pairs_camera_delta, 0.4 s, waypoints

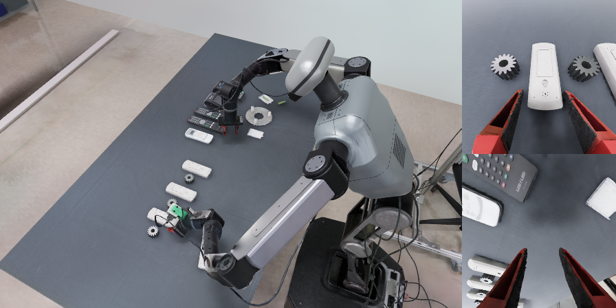R -2 -94 1496, 1 71 70, 100 -7 5, 44. L -221 270 1278, -70 17 70, 43 -68 59, 65. Camera 1167, 0 -64 -76

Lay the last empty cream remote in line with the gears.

R: position x=+0 y=+0 z=+0 rotation rx=+0.0 ry=-0.2 rz=-0.2 grip=+1 | L: position x=+10 y=-20 z=-31 rotation rx=+0.4 ry=+0.5 rz=+0.1 grip=+1
